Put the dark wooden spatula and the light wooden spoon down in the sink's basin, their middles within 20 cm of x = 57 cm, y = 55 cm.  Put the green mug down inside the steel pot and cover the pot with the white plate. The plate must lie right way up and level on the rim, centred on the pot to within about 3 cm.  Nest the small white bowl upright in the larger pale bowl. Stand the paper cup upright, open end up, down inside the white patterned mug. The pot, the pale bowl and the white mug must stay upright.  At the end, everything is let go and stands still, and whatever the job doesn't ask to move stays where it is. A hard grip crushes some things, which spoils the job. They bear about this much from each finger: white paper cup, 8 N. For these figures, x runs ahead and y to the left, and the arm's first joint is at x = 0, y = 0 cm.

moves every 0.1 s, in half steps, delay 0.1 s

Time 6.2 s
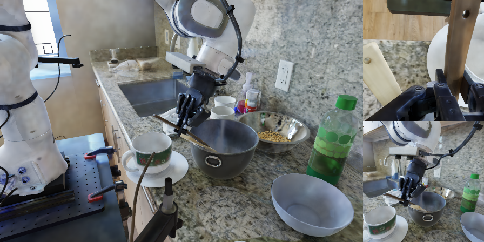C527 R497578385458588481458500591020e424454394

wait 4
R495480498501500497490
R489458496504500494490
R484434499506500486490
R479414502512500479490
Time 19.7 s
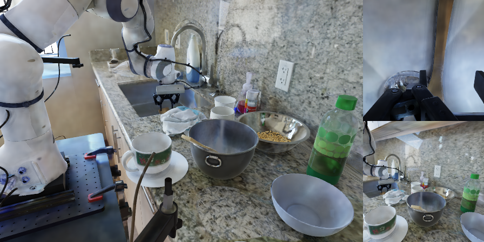C527 R480632545498598517402501482056e442498449

R493404459489510505500
R493404459489512505500
R495404458488514508500
R495404458488514508500
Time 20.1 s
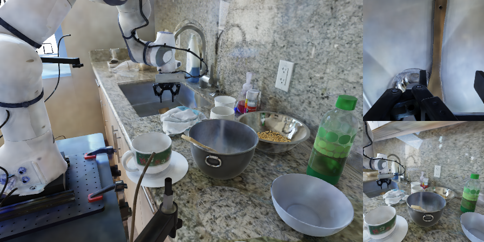C527 R481618540498599514401500486056e440487444

R497406453488516508500
R498410450488516508500
R499416443488516508500
R500420437489518510500
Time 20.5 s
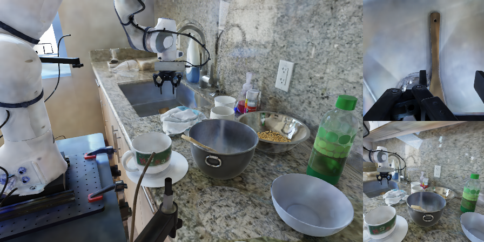C527 R482603533498600508400498493056e436477438

R502426432491518509500
R504430427491518509500
R505440420490518507500
R506446417490518507500
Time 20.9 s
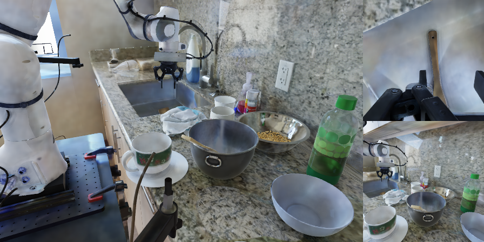C527 R484593523496600503400496501056e432470432

R507454414490516507500
R508458411490516507500
R508464411491516509500
R508468411493516508500
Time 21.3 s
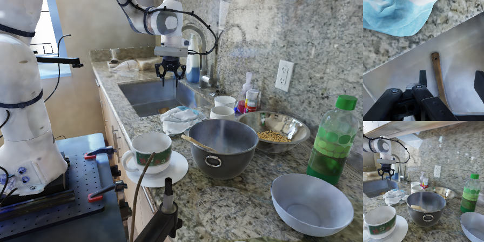C527 R487587509495600497400495508056e429465425

R509472413493516508500
R509474413493516508500
R509474413495516507500
R508474416495516507500
